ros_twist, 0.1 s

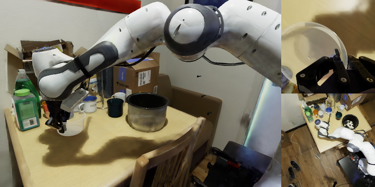R 734 277 70, 11 -10 -99, -51 85 -14, 8. Camera 112 493 456, 62 -72 -33, -74 -67 6

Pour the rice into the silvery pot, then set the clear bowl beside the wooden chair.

twist: {linear: {x: 0.000, y: 0.000, z: 0.000}, angular: {x: 0.00, y: 0.00, z: 0.00}}
gripper: {position: 0.000}
